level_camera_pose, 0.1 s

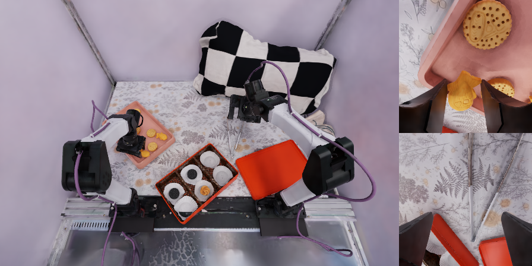R 162 693 486, -21 80 56, 97 25 0, 89. L -298 802 371, -24 97 1, 16 3 99, 40. Camera 857, -2 86 51, 100 2 0
R541673371479580556597525500089 L426701343476597501516503599040

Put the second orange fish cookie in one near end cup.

L435688336483598512551499586020
